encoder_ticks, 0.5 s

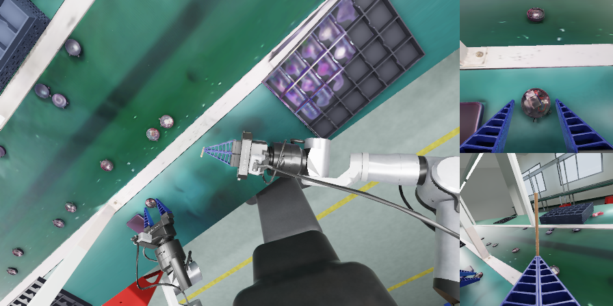R joints -38 -40 79 -97 112 28 75, 338 104 170, 49 87 4, 85 -46 -26, 2. L joints 53 26 2 -114 -14 9 40, 154 434 13, 72 25 -65, 32 -95 0, 61. Camera 536 -40 706, -39 16 -91, -38 -93 0
1619,1598,2949,939,3317,2365,2902,2,2647,2343,2076,746,1894,2154,2507,61

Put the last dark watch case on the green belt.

1619,1598,2949,939,3317,2365,2902,0,2642,2331,2077,758,1888,2141,2511,22
